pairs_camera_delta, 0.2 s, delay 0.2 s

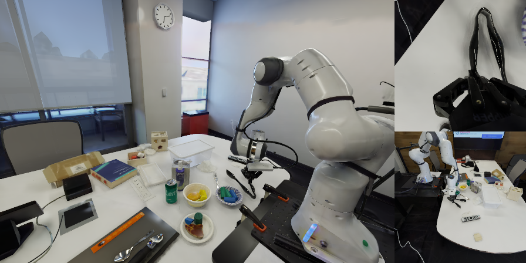R 332 316 1003, -2 93 36, -100 -2 0, 8. Camera 657, 4 -94 -34

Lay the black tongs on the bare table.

position x=+59 y=-33 z=-3 rotation rx=-1.9 ry=+8.7 rz=+4.2 grip=-8
